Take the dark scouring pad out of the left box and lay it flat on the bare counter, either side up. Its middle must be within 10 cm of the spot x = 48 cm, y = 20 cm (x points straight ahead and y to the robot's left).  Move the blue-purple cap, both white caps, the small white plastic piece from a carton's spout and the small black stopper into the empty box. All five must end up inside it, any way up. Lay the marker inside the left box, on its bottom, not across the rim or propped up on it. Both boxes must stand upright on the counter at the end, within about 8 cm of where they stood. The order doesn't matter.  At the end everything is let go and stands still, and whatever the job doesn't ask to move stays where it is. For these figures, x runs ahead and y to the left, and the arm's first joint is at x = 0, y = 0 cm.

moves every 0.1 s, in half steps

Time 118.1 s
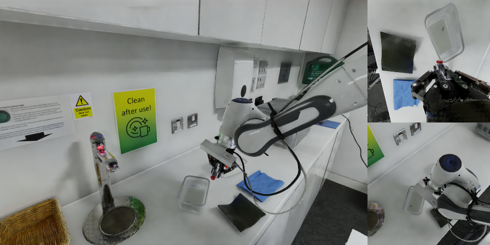C520 R534617410484597516427478565018e633509335

R414508449495494497490
R412510448495494497490
R412510448495492497490
R415510450495492497490
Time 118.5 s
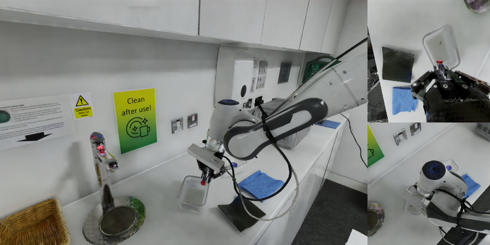C520 R525618403486598514425480563018e628511337

R435508464496494499490
R444508469496496499490
R450506474497496498490
R453506473
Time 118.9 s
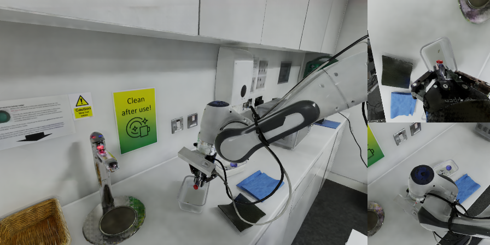C520 R517619398487598512423482562018e623513338

R454504472496496499490
R457504474
R464504478
R469504482497496501490
